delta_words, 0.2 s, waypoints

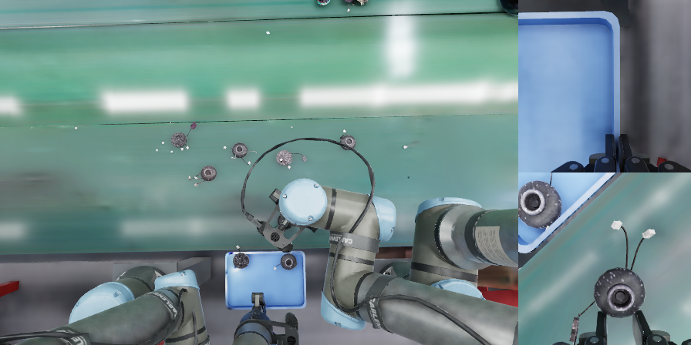R 69 846 58, 1 100 0, -78 0 62, 25. L -10 884 -183, 9 99 14, 2 14 -99, 6. Camera 862, -2 98 19, 100 2 0

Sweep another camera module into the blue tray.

R left 22 near 22 ccw 15 close 1 L left 1 near 1 tipaway 0 close 6
